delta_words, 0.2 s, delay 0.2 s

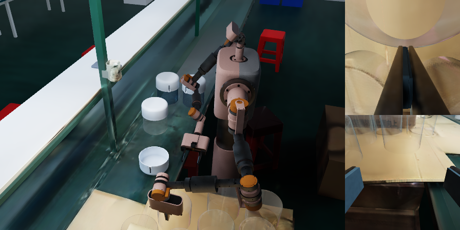R 97 1239 1376, -26 29 -92, -96 0 27, 78. L -22 1218 984, 5 99 16, 95 0 -31, 0. Camera 1360, 0 56 83, 100 0 0

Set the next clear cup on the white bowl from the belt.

R right 0 tipaway 0 L right 3 away 6 tipaway 0
